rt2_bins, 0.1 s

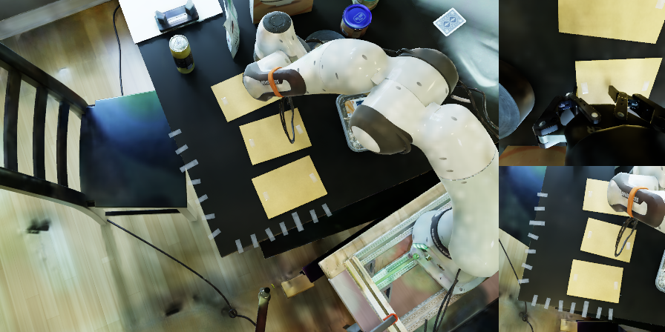R 658 135 8, 2 8 -100, 14 99 8, 74. Camera 152 485 1383, 22 -12 -97, -54 -84 -1

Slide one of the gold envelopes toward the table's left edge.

0 125 132 127 127 130 128 40
